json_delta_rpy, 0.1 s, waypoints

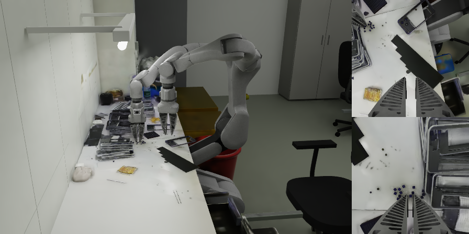R 573 -3 15, 1 0 -100, 100 2 1, 12. L 410 261 169, -1 -5 -100, -97 24 0, 24. Camera 526 1787 808, -9 -93 -34, -100 10 0

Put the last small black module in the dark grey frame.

{"right": {"position": {"x": -0.9, "y": -1.2, "z": -0.5}, "rotation": {"roll": 0.1, "pitch": 0.3, "yaw": -0.6}}, "left": {"position": {"x": 0.6, "y": 0.2, "z": -0.7}, "rotation": {"roll": 0.2, "pitch": 0.6, "yaw": 0.2}, "grip": 0.21}}
